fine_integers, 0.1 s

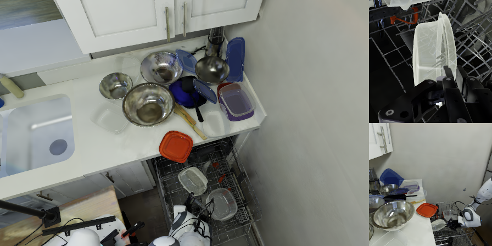R 517 152 -245, 55 62 -56, -60 -18 -78, 11. Camera 360 -75 1187, 19 42 -89, 92 -38 1
51720,15232,-24512,-18812,10955,-2211,1130

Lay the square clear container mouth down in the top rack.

52099,15540,-25439,-18684,10715,-2304,2959
